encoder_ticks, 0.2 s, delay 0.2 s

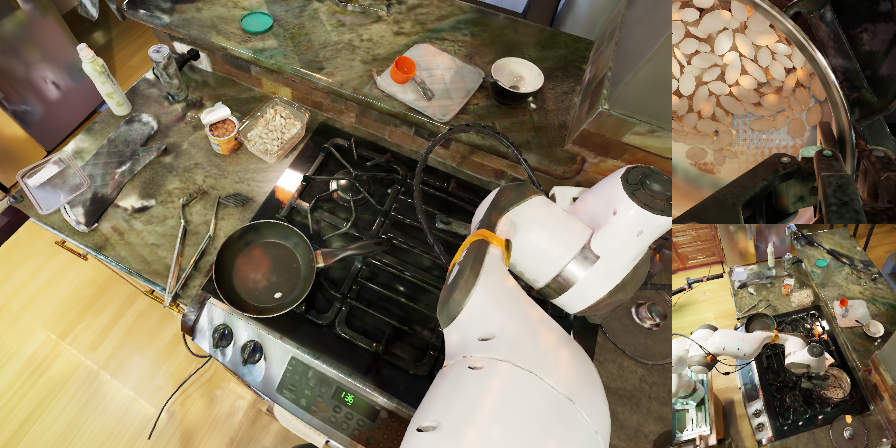R joints -6 31 -9 -84 3 124 -80, 721 -176 334, 14 -7 -99, -89 43 -15, 9. Camera 319 41 987, 42 21 -88, 49 -87 3
1981,2398,1944,1087,2087,3461,1137,9

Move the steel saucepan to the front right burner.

1983,2385,1944,1065,2085,3485,1140,0
